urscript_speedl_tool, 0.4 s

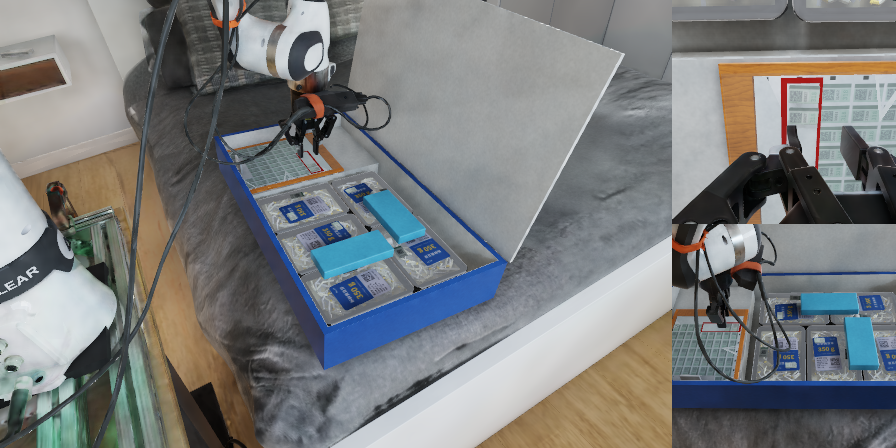R -128 552 921, -15 99 3, -90 -12 -41, 36. Camera 682, -7 65 76, 99 11 0

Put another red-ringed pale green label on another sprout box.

speedl(in_tool([0.001, 0.001, 0.015, 0.00, 0.00, 0.01]), a=5)
rq_move(151)
